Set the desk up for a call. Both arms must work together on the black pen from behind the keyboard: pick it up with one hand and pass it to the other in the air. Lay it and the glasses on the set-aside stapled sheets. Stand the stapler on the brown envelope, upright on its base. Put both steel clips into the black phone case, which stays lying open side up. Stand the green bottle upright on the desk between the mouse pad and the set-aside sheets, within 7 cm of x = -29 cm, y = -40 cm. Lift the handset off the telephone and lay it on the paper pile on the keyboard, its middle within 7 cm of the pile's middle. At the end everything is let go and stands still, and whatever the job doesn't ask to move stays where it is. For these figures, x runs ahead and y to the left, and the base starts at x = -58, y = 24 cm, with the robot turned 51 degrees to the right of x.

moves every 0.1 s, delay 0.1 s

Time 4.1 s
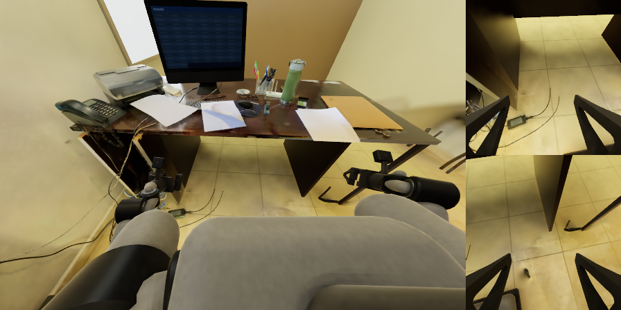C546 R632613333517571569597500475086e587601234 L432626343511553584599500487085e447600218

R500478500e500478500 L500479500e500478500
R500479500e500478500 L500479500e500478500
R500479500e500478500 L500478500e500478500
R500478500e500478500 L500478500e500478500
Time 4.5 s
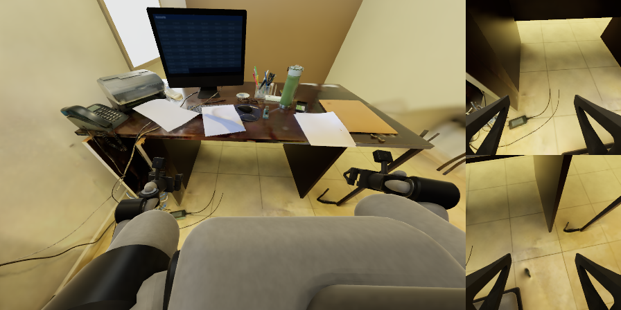C546 R628612329518571569597500475086e583600230 L428625340512553584599500486085e442599216

R500478500e500478500 L501478500e500478499
R500478500e500478500 L501478500e500478499
R500478500e500478500 L500478500e501478499
R500478500e500478500 L500478500e501478499
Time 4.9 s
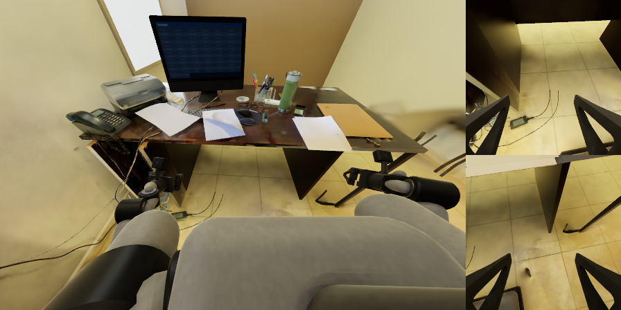C546 R633613332517571569597500476086e589601232 L433626341511553584599500487085e449600217

R500478500e500478500 L500479499e500478499
R500478500e500478501 L500479499e501478499
R501478500e500478501 L501478500e501479500
R500478500e500478501 L501478500e500478500
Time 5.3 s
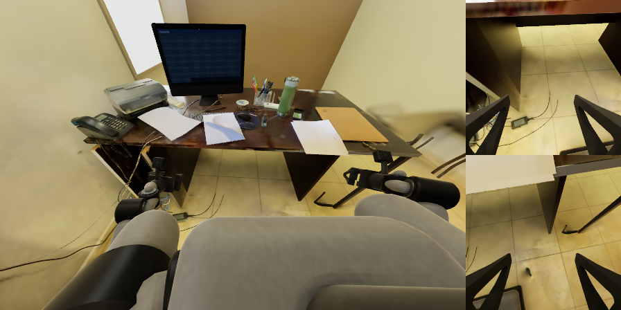C546 R632614333517571569597500475086e587602234 L432627344511553584599500487085e446602219

R500478500e500478500 L501478500e500478500
R500478500e500478500 L501478500e500478500
R501478500e500478501 L500478500e500478500
R501478500e500478501 L500478500e500478500
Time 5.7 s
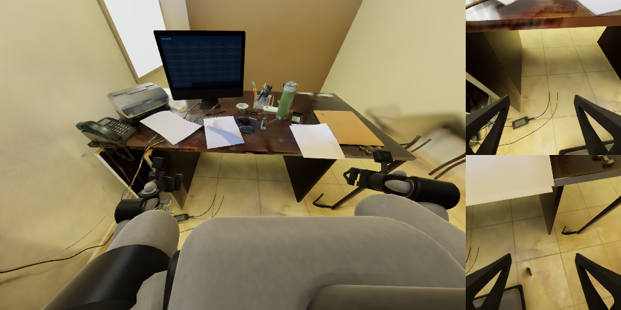C546 R634616332518571568597500474086e589604233 L434629344512553584599500486085e448603219

R500479500e500478500 L501478500e500478500
R500479500e500478500 L501479500e501478500
R500478501e500478500 L501478500e501478500
R500478501e500478501 L500478500e500478500
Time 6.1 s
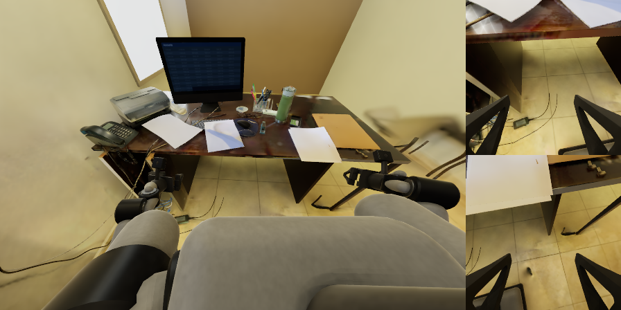C545 R627608334517571569597500476086e583596235 L427621343510553584599500488085e443595219

R500478500e500479500 L500478499e500478499
R500479500e500479500 L500479499e501479499
R500479500e500478500 L501478500e500478500
R500478500e500478500 L501478500e500478500
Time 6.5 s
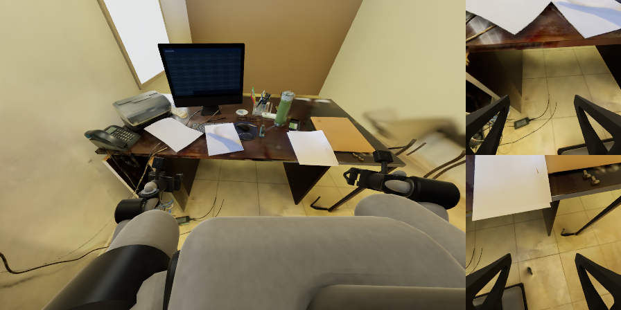C546 R632609332517571569597500475086e588598233 L432622342511553584599500487085e447597218

R500478500e500478500 L501478500e500478500
R500478500e500478500 L500478500e501478500
R500478500e500478500 L500478500e500478500
R500478501e500478501 L500478500e500478500
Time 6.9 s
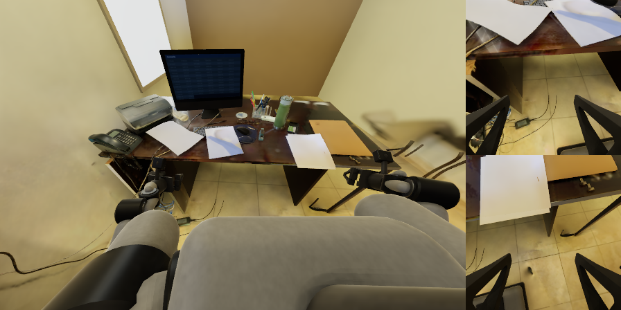C545 R631608331518571569597500475086e586596232 L431621342512553584599500486085e445596218

R500478501e500478501 L500478500e501478500
R499478500e500478500 L500478500e501478500
R500478500e500478500 L500479499e501478499
R500479500e500479501 L500479499e501478499
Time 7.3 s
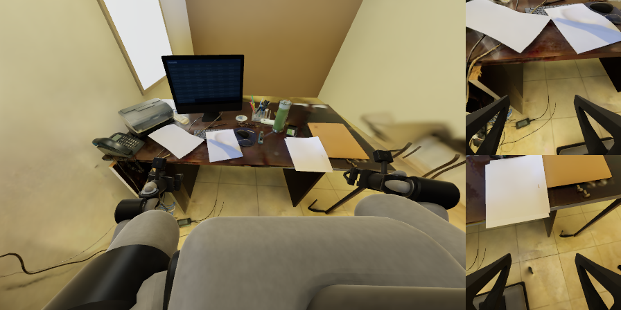C545 R631611332517571569597500475086e586600233 L431624342511553584599500487085e445599218

R500478501e500478501 L500478500e501479500
R500478501e500478501 L501478500e500478500
R500478500e500478500 L501478500e500478500
R500479500e500478500 L500478500e501478500
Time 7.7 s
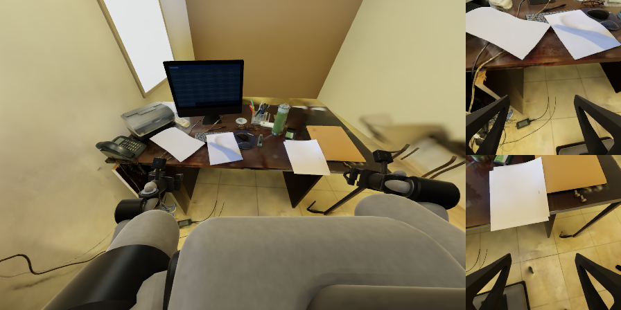C546 R632611329517571569597500475086e587599230 L432624339511553584599500487085e446598215

R500479500e500478500 L500478500e501478500
R500478501e500478500 L501478500e501478499
R500478501e500479501 L500479499e501479499
R499478501e500479500 L500478499e501479499
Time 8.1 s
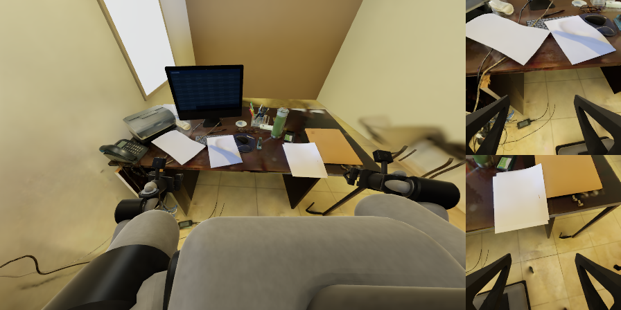C546 R633612331517571569597500475086e589600232 L433625340511553584599500487085e448600216

R500484500e500483500 L500483500e500483500
R500491500e500490500 L500490500e500490500
R501496499e499495500 L500496500e501495500
Re499497500 Le501497500
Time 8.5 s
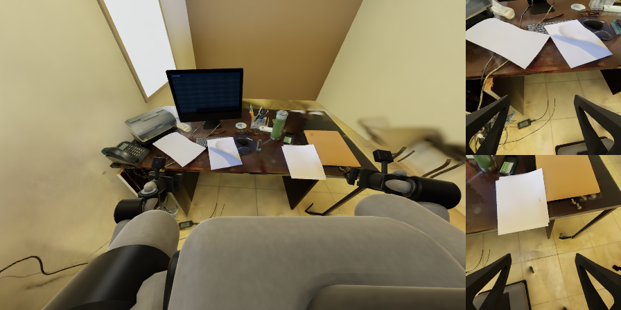C546 R634617332518571569597500475086e588606234 L434630344512553584599500486085e447605220

Re499498500 Le501497500
Re499498500 Le501497499
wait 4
B505501500
B510502500
B515503500
B518504500
B518505500
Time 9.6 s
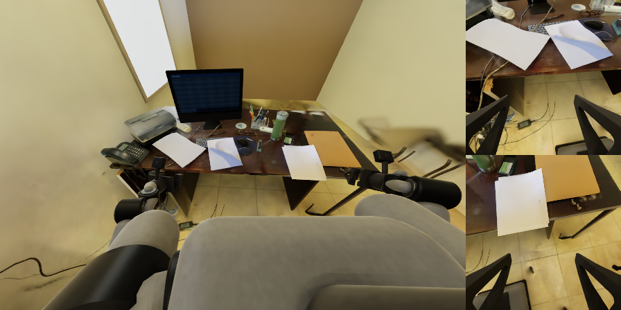C546 R634617333518571568597500474086e588606234 L434630344512553584599500486085e447605220

B518505500
B518505500
B518505500
B518505500
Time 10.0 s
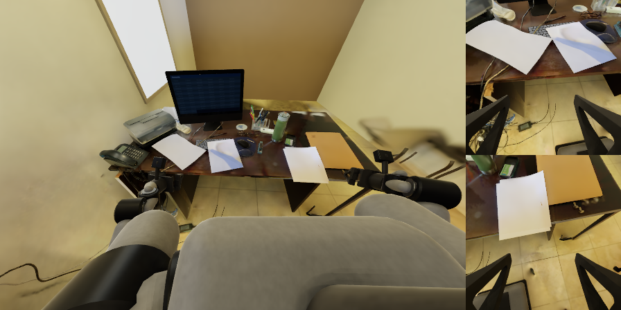C545 R631614332517571568597500475086e587603233 L431627342511553584599500487085e446602218

B518505500
B518505500
B518506500
B519506500
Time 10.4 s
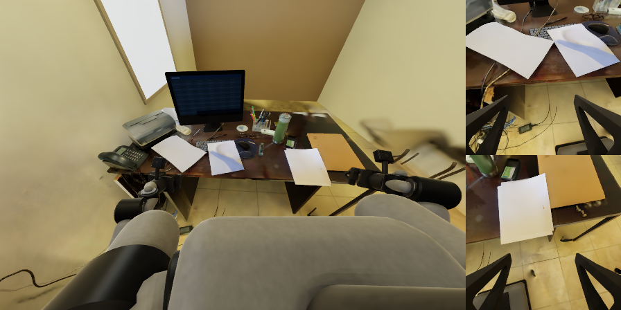C545 R632613331517571568597500475086e588602232 L432626341511553584599500487085e447601217

B519506500
B519505500
B518505500
B518505500
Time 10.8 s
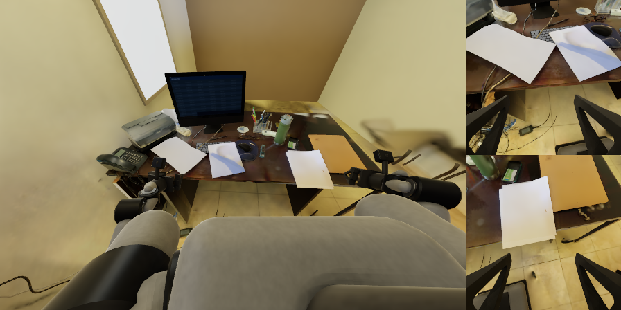C547 R630615330518571568597500475086e585604232 L430628342511553584599500486085e444603217

B518505500
B518505500
B518505500
B518505500
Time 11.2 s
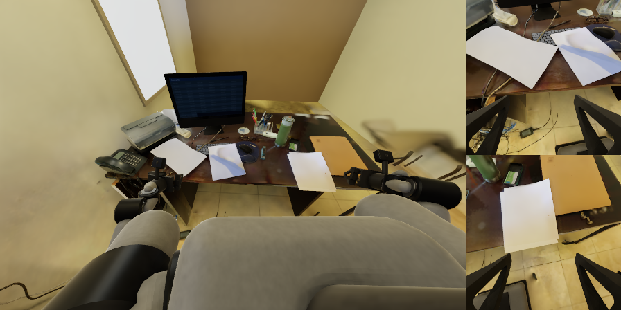C545 R632613332518571568597500475086e587601234 L432626344512553584599500486085e446600219

B518505500
B518505500
B519505500
B519505500
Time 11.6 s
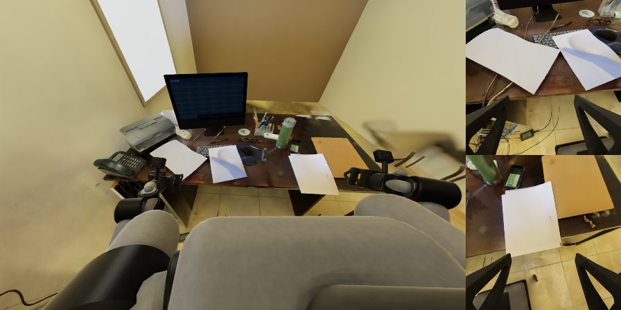C546 R638615330517571569597500476086e594603230 L437628338510553584599500488085e453602214

B519505500
B518505500
B518506500
B518506500
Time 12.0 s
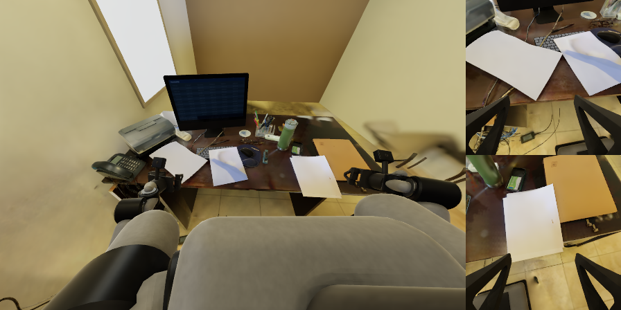C545 R630614332517571568597500475086e585602233 L430627342511553584599500487085e444601218

B518506500
B518505500
B518505500
B518505500
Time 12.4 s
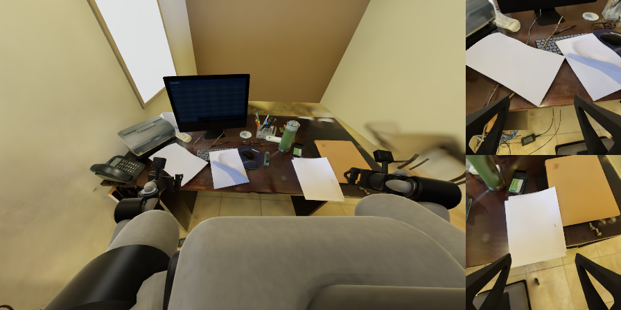C546 R632614333518571568597500475086e587602235 L432627345512553584599500486085e446601220

B518505500
B519505500
B519505500
B519505500
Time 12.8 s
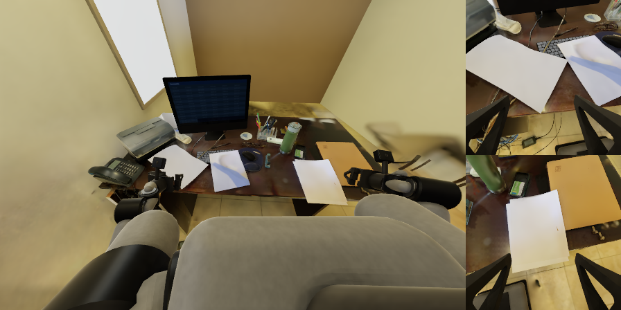C546 R629613332517571569597500476086e585602233 L429626342511553584599500487085e444601217

B518505500
B518505500
B518505500
B518505500
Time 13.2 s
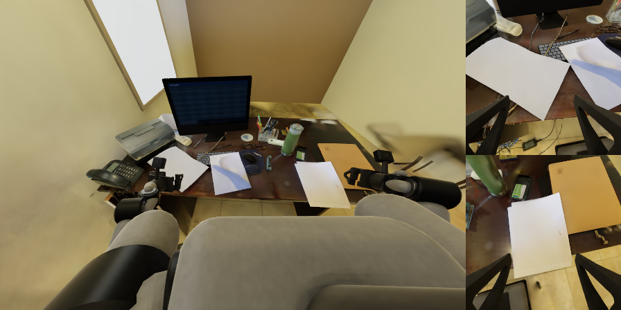C546 R633616330518571568597500474086e588604232 L433629343512553584599500486085e446604218

B518505500
B518505500
B518506500
B518506500
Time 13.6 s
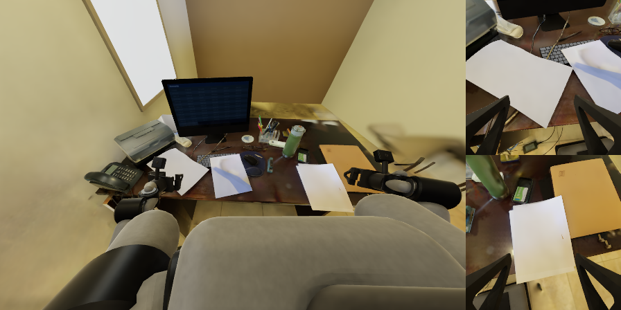C546 R630617329518571568597500474086e585605231 L430630341512553584599500486085e444605217

B518506500
B519505500
B519505500
B519505500
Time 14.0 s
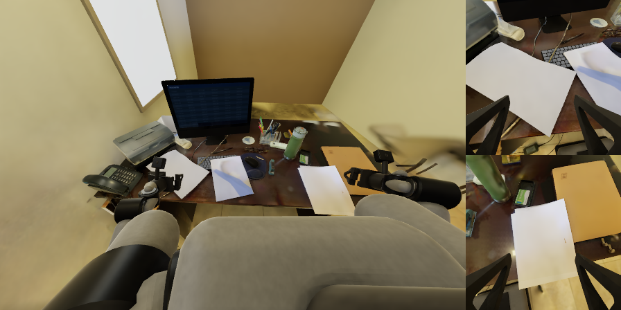C546 R634614328518571568597500475086e589603229 L434627338511553584599500487085e448602214

B518505500
B518505500
B518505500
B518505500
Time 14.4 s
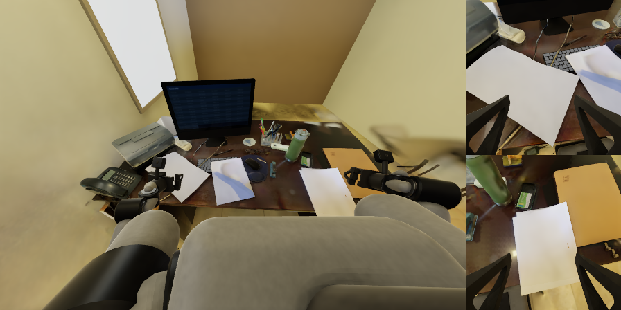C546 R632614327518571568597500475086e586603228 L431627339512553584599500486085e445602214

B518505500
B518505500
B518505500
B518505500
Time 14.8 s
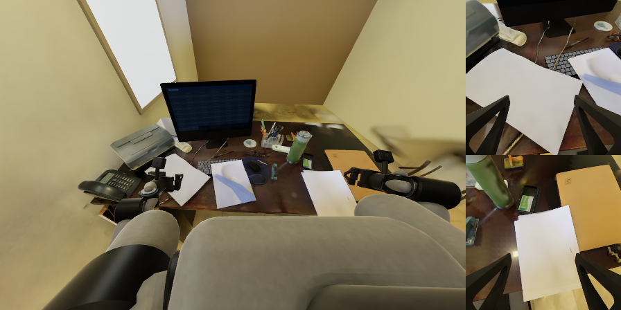C546 R630613336518571568597500475086e585601237 L430626347511553584599500487085e444601222

B519505500
B519505500
B519505500
B518506500
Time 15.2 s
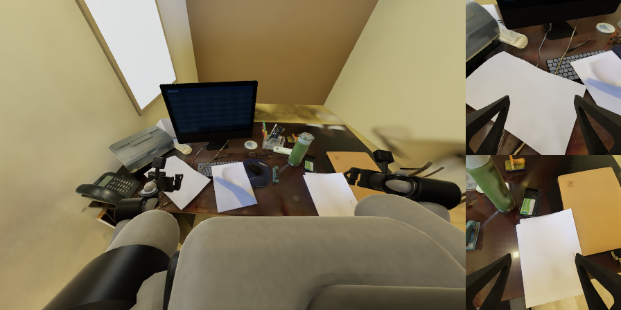C547 R631618333518571568597500474086e586606234 L431631345512553584599500486085e445606220

B518506500
B518506500
B518505500
B518505500
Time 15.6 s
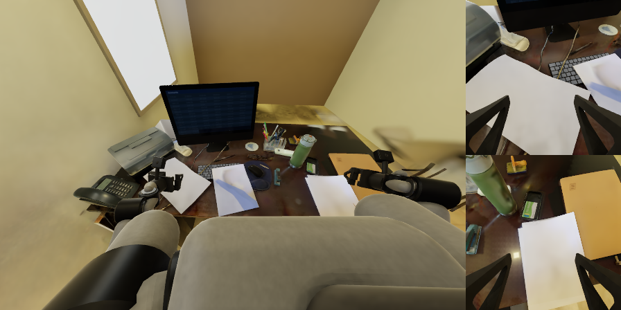C546 R633615331518571568597500475086e587604232 L433629342512553584599500486085e446603218

B518505500
B518505500
B518505500
B519505500
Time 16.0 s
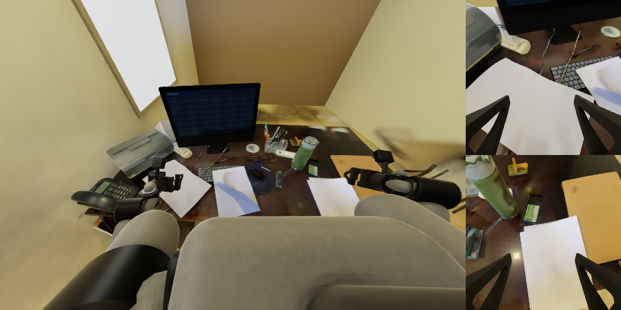C546 R633614333518571568597500475086e588603234 L433627343511553584599500487085e447602219

B519505500
B519505500
B518505500
B518505500
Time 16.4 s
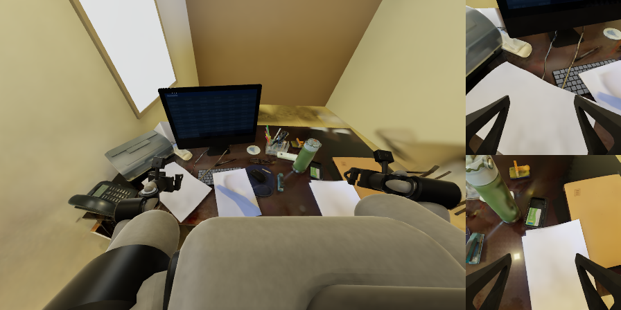C545 R628611328519571568596500474086e581600230 L428624342512553584599500485085e440599217

B518505500
B518505500
B518505500
B518506500
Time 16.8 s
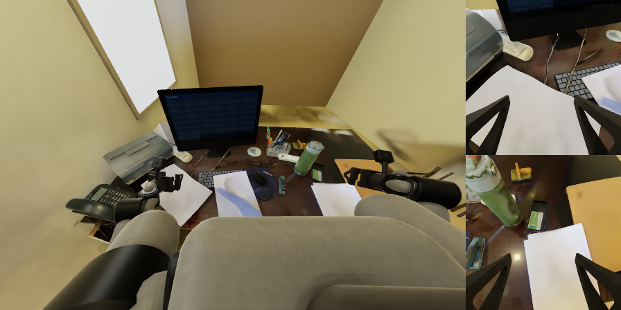C545 R637612329518571568597500474086e591601230 L437625341512553584599500486085e450600216

B518506500
B518506500
B519505501
B519505500
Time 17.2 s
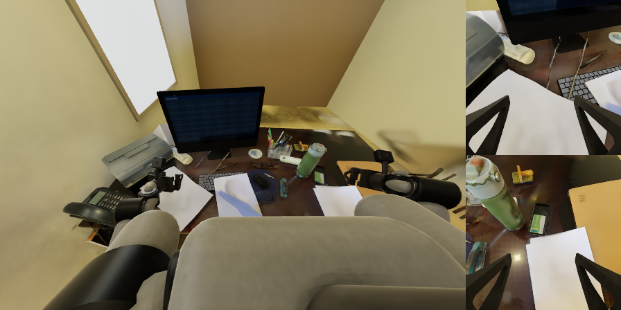C546 R630614333518571568597500474086e585602234 L430627344512553584599500486085e444601220

B519505500
B518505500
B518505500
B518505500
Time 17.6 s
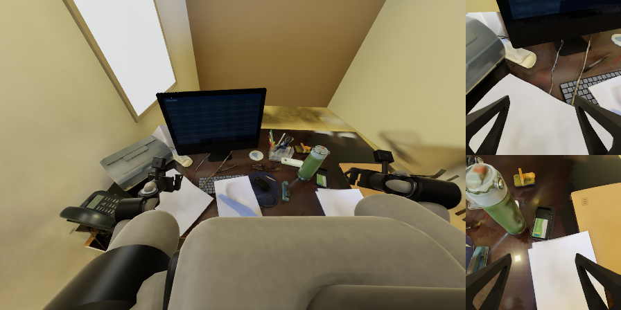C545 R633614333517571569597500476086e590602234 L433627341510553584599500488085e449601217

B518505500
B518505500
B513504500
B509503500
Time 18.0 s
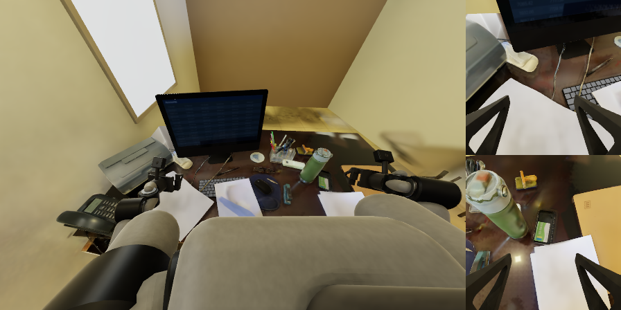C546 R631614332517571569597500475086e587602233 L431627342511553584599500487085e446601218

hold
hold
hold
hold
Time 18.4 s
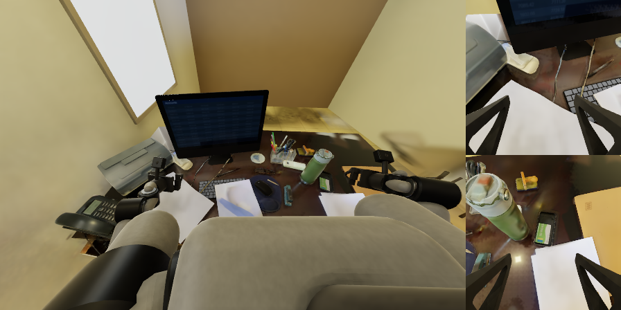C546 R629614330518571568597500474086e583602232 L429627343512553584599500486085e442601219

L490497501500497499500
L481496502499494499500
L464493502497488498500
L452492502496483497500
L440489500496478497500
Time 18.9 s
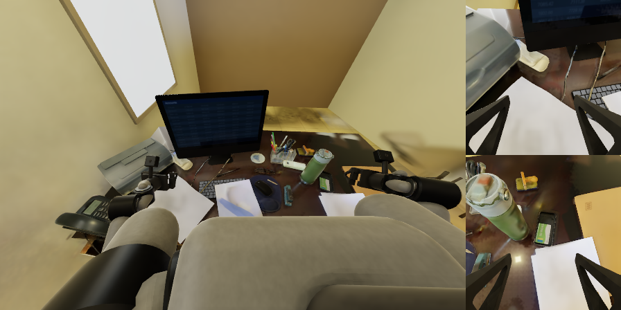C546 R629614330518571568597500474086e583602232 L419625343504556583600498497085e442602223

L436489498495476496500
L434491491495473495500
L436491486495472495500
L441495477495471494500e506502536
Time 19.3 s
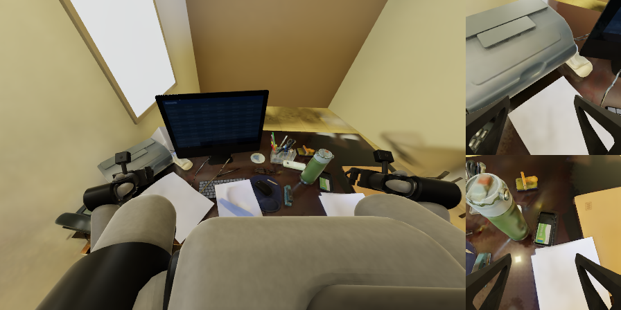C546 R629614330518571568597500474086e583602232 L392622340477563574594496533085e444605235

L443497472495469494500e508501540
L450502463494468493500
L456505458494467492500
L463508451494468493500
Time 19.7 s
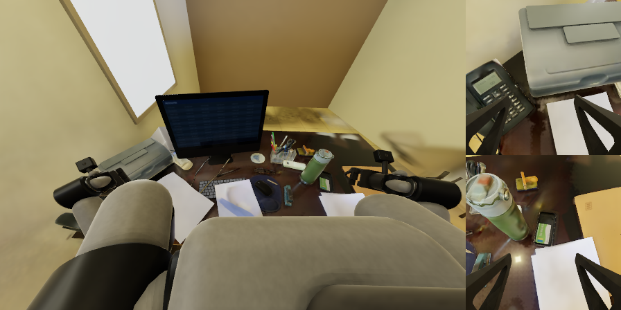C546 R629614330518571568597500474086e583602232 L369621325452571552570494572085e447606251

L469510449494469493500
L476514446494471493500e513488542
L480515448495472493500e510485540
L485521470499483494500
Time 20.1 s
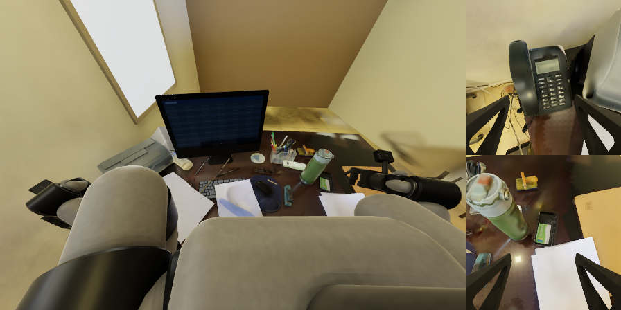C546 R629614330518571568597500474086e583602232 L354625301441579519530499595085e451603265

L483525486499491496500
L486521495499497498500e495492510
L488513499e497492511
L492505506
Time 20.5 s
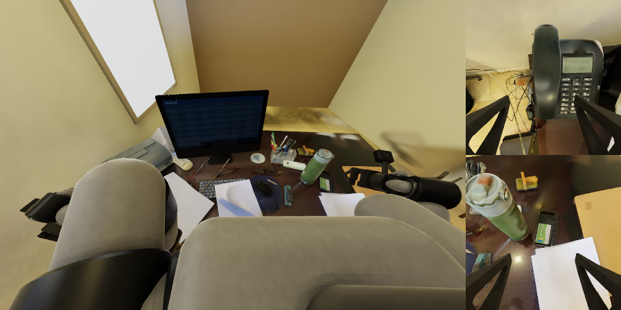C546 R629614330518571568597500474086e583602232 L348635293444582509517501599085e451600271

L497507505
L498503501
L498500501e501497505
L498499501e501497505
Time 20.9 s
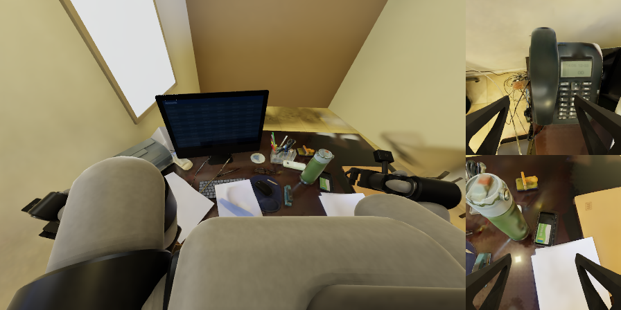C546 R629614330518571568597500474086e583602232 L347637294444582510518500598085e450599273

L500499502
L501501502
L501501502
L501501502
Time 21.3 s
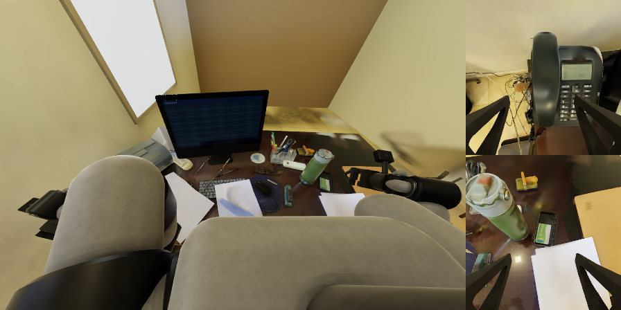C546 R629614330518571568597500474086e583602232 L346636294443582510517500598085e450598274

hold
hold
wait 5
L497506501500499501500
L493514503
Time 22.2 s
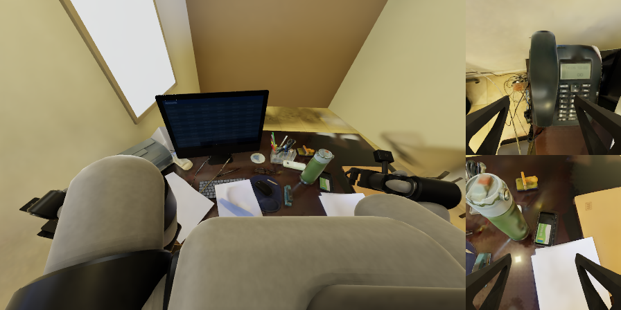C546 R629614330518571568597500474086e583602232 L346637295443581511518499598085e450598275

L491524504500498499493
L486527504499497500493e489485514
L484517503499497501490e488484514
L486508505501499501494
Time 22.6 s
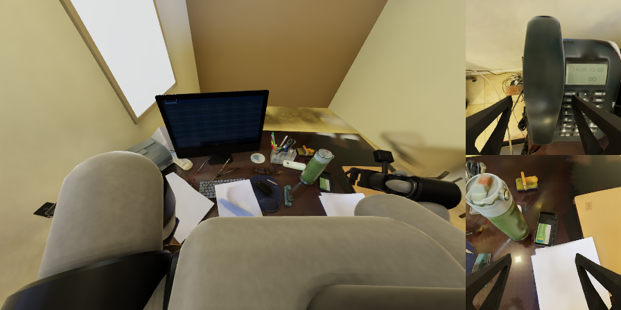C546 R629614330518571568597500474086e583602232 L343649297444582508514500599076e448595277

L488501502501500501494
L490500499
L494500500
L495499501e498493506
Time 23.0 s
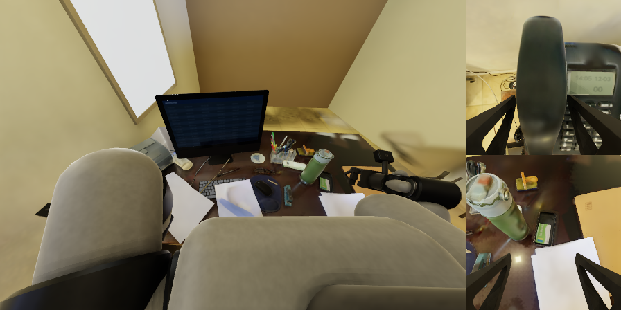C546 R629614330518571568597500474086e583602232 L340652297444582509514499599069e445593279

L496496500500500501489e499493507
L498496501500500501489
L498496501500500501495
L499498499
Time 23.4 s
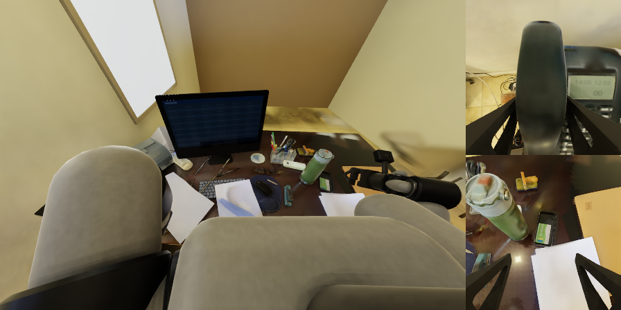C546 R629614330518571568597500474086e583602232 L338651298443582509514499599057e444591280

L499498499
L499498499
L499498499500500500472
L500499499500500500472
L499498499500500500482
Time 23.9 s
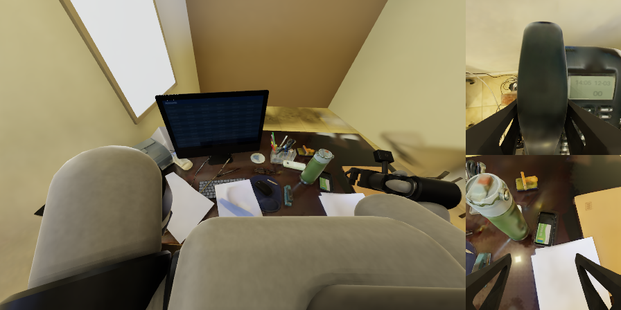C546 R629614330518571568597500474086e583602232 L338651298443582509514499599048e444591280

L499498499500500500482
L499498500500500500482
L503492500
L505486499
L507474499
L511469498
